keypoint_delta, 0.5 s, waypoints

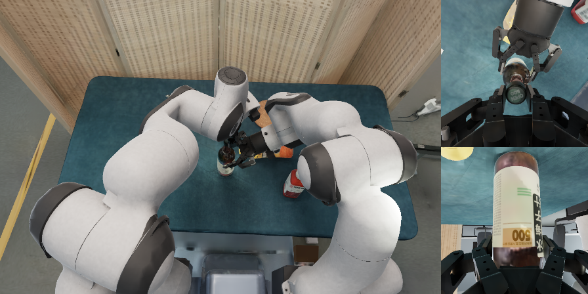R 37 1015 469, -88 42 -23, 25 -1 -97, 61. L 33 886 471, 0 100 0, 52 0 -85, 28. Camera 1135, 1 89 45, 100 -1 0

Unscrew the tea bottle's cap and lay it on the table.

R499507501511501460493503537 L498502497486499525515499477
